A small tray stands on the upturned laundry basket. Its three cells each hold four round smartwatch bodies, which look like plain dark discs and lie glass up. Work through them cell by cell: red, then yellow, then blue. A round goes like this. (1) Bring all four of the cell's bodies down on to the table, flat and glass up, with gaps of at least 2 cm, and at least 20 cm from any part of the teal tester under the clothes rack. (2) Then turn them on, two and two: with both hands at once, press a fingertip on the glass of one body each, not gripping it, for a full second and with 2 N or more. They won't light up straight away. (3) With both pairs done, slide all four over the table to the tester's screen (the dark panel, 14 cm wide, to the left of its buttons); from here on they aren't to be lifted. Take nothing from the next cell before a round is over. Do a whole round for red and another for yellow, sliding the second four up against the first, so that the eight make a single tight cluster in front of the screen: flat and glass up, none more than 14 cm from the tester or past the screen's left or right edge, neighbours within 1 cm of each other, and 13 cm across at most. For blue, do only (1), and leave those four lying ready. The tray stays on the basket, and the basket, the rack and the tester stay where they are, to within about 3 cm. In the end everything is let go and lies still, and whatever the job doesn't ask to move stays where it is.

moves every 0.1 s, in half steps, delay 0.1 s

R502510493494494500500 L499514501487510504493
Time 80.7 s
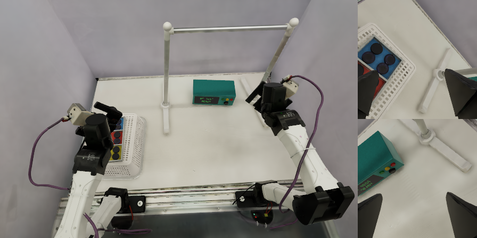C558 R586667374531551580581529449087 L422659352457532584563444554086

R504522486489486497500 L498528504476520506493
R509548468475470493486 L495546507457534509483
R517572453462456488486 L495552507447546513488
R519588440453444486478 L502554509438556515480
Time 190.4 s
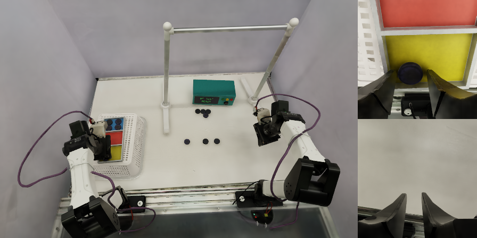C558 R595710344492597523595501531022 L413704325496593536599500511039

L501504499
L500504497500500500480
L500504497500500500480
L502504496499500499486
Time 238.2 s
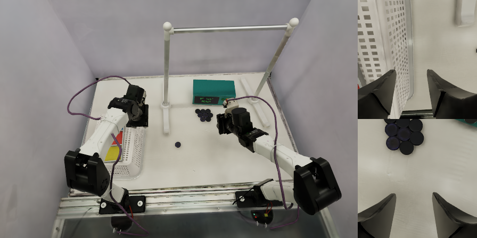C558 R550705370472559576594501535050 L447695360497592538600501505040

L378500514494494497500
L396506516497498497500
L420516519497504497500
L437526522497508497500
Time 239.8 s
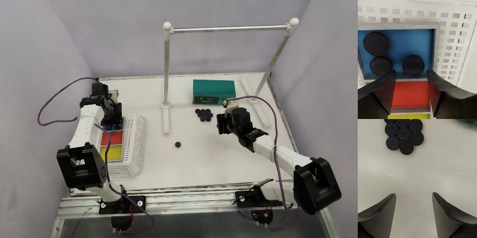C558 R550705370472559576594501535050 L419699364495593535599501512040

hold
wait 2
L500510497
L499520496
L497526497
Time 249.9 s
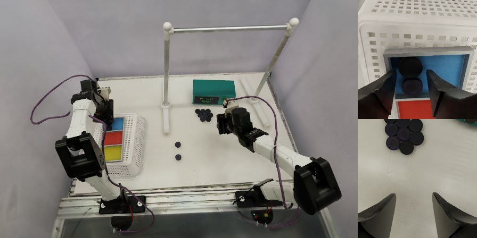C558 R550706370472559576594501535050 L408702370497594535599499511039

L498512504
L498504507
L498504504
L500506500
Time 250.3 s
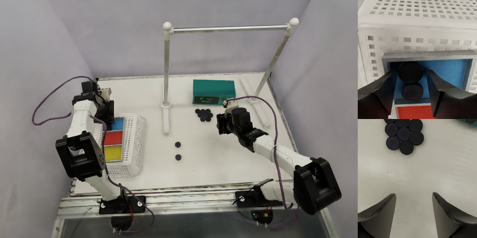C558 R550706370472559576594501535050 L408704370497593536599499511039

L500506500
L501506499
L501504499
L500504497
L500504497
L500504497497498500481
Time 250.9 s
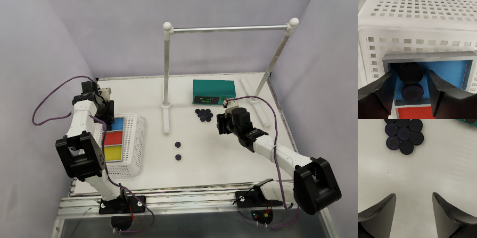C558 R550706370472559576594501535050 L408704371497593537599499511039

L500504497499498501481
L502504496497498500486
L502504496497498500492
L502504496497500500492
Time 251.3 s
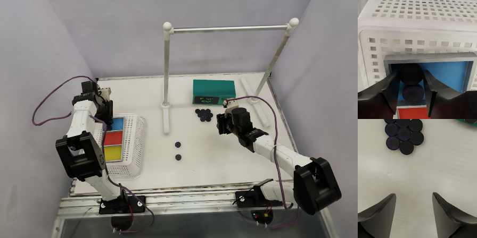C558 R550706370472559576594501535050 L408704371496593537599500511028

L502504496497500500492
L502490496
L502476496
L519446491
L536416486497502500490
L590418478500508500490
L639434463501512501490
L678454444501516501490
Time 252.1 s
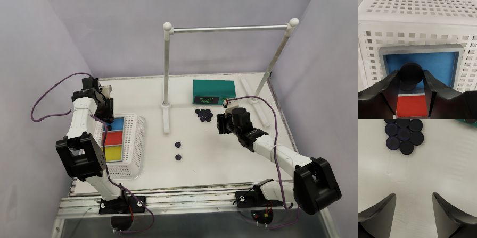C558 R550706370472559576594501535050 L414698370498594535600499508028

L687462433501514501490
L673484438503508503490
L661506443503504503490
L646546449503502503490
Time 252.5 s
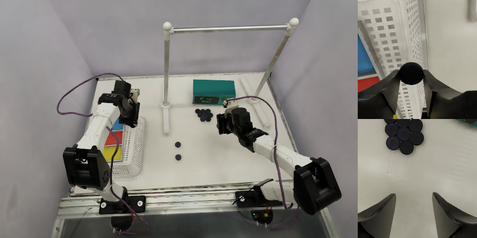C558 R550706370472559576594501535050 L445697361504594533600498493028

L634570463508502503490
L616582479514500501490
L605584494517500498490
L589582509519498497490
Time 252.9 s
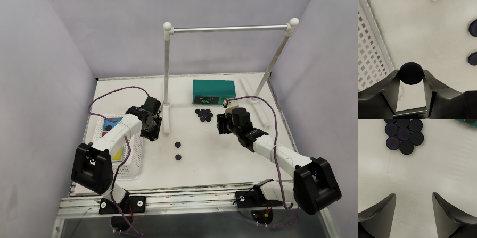C558 R550706370472559576594501535050 L466711350504596528599500485028

L574582516517498498490
L551570521517496498490
L534556526516494497490
L523536528516494497490
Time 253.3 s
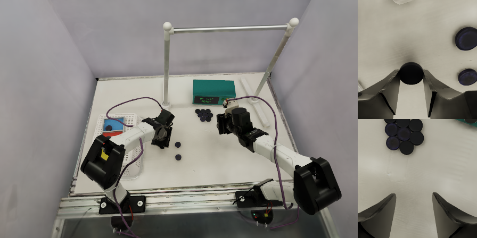C558 R550706370472559576594501535050 L475726348505596529598500482028

L516522529514494498490
L514504525513496499490
L510494520513496499490
L508494515508496500490
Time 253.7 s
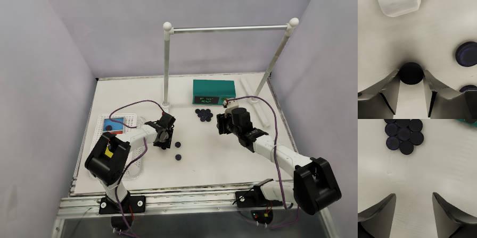C558 R550706370472559576594501535050 L476731350506595532599499484028

L504494510507498502490
L505494509507498502490
L504494507506498503490
L503494506506498503490
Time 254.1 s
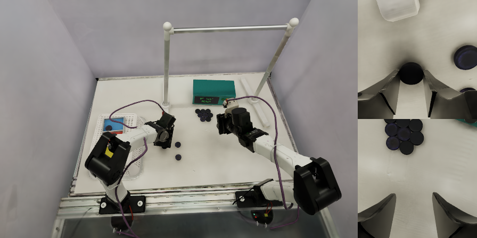C558 R550706370472559576594501535050 L477731351506594534599499484028

L503494506
L501494504
L501494504
L501496504
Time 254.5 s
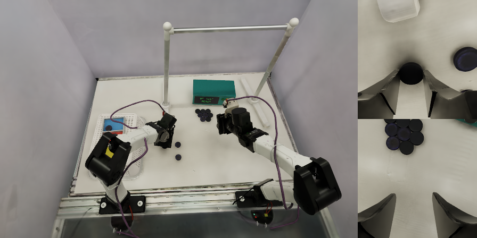C558 R550706370472559576594501535050 L477731351505594535599501485028

L503496503
L503494503
L503496503
L503496503
L503496503
L503496503
L503496503
L503496503
L503496503
L501496501
hold
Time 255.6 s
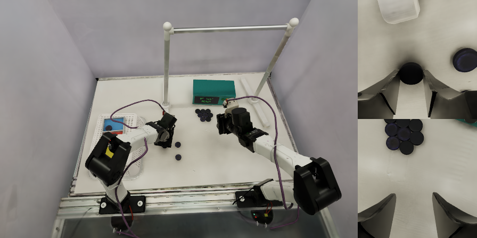C558 R550706370472559576594501535050 L477731351505593536599501485028

hold
L499498499500500500514
L499496499500500500511
L499480499499500499509
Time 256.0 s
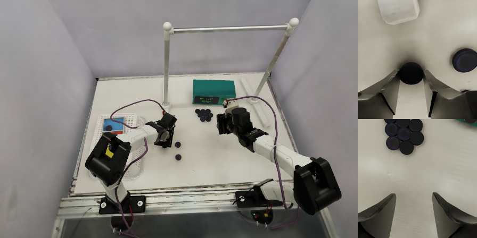C558 R550706370472559576594501535050 L477731351505593536599501485034

L500466497
L489426499500498500500
L476392500500494500500
L435362505500488500500
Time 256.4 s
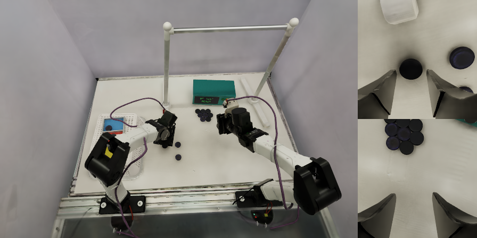C558 R550706370472559576594501535050 L478726352504593535599501485039

L395350506499484499500
L348366502494480503500
L330384494488482505500
L322422491486486505500
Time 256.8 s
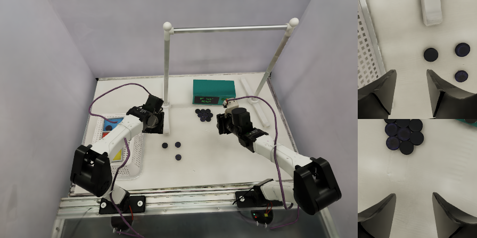C558 R550706370472559576594501535050 L464703358502591542600499497039

L318450492486490502500
L321482492487492501500
L330498497489494499500
L360504503493500498500
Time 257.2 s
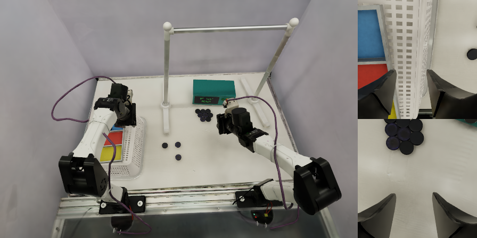C558 R550706370472559576594501535050 L433694360495592538599501511039

L379512512494502497500
L407526511496508496500
L426534510496510496500
L457536509499512496500
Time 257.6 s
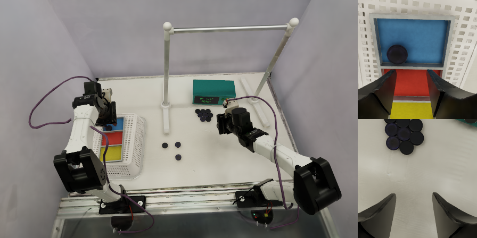C558 R550706370472559576594501535050 L412695361492593535599502516039

L478534512502510496500
L492526512503508494500
L498524507502506496500
L499524501499504493500
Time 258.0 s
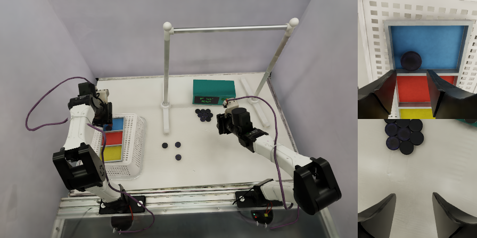C558 R550706370472559576594501535050 L409696362493593536599502513039

L499526499497502494500
L500526497497502494500
L500526497497502494500
L500522497496502496500
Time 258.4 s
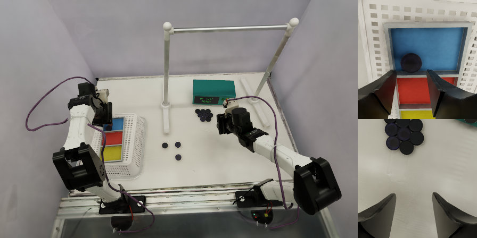C558 R550706370472559576594501535050 L409697362494593537599502512039

L499514499
L500504500
hold
hold
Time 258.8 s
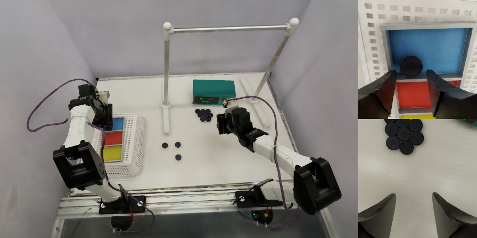C558 R550706370472559576594501535050 L409700362496593535599500511039

hold
L500508497
L502516496
L500522497
L500520500
L498510504
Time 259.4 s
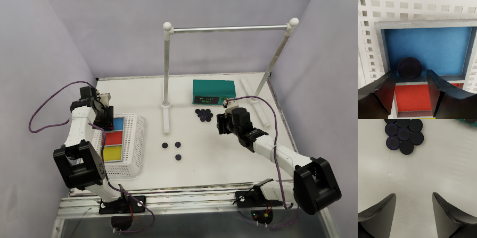C558 R550706370472559576594501535050 L409703361497594534599500511039

L497506506
L498502504
hold
hold
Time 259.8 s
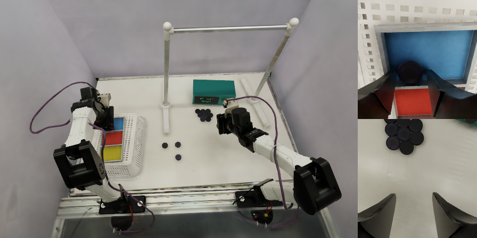C558 R550706370472559576594501535050 L409704362496594535599500511039

hold
hold
L500502500500500500481
L499502499500500500481
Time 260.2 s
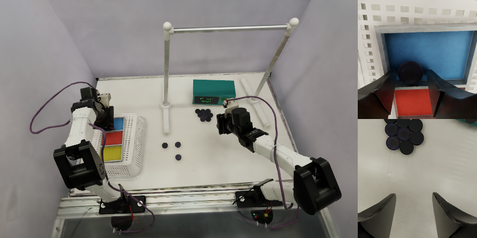C558 R550706370472559576594501535050 L409704362496593536599500511036

L500504497500500500486
L502502496500500500492
L500502494500500500492
L500502497497500500492
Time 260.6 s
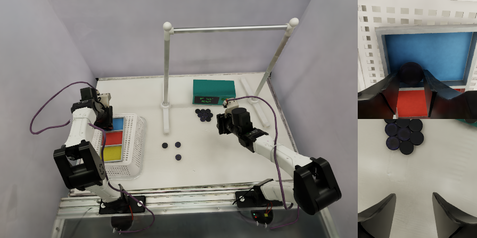C558 R550706370472559576594501535050 L409704362496593537599500511028

L500488497
L500472497
L519442488497502500490
L536414483497506500490
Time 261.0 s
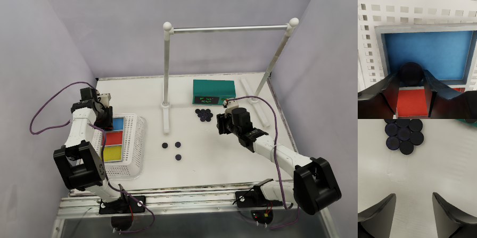C558 R550706370472559576594501535050 L409703362496593536599500511028

L589420468501514501490
L640436446501520501490
L678454425501524501490
L683472416500520500490
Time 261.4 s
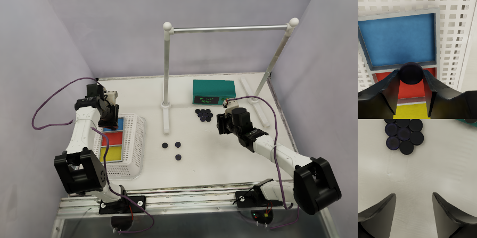C558 R550706370472559576594501535050 L423695358500593536600499501028

L670500419499514501490
L661522422497510503490
L648556431500510503490
L636578444504508502490
